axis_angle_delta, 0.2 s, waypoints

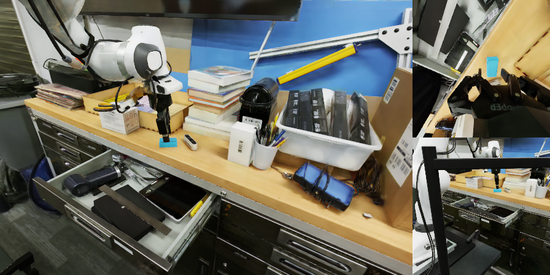R 663 72 387, 8 -9 -99, 81 59 2, 56. Camera 176 -376 732, 76 45 -47, 53 -85 5

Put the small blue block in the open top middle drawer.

position: 0.8 0.0 -1.4; rotation: 0.06 0.67 0.74 2.1; gripper: 5.6
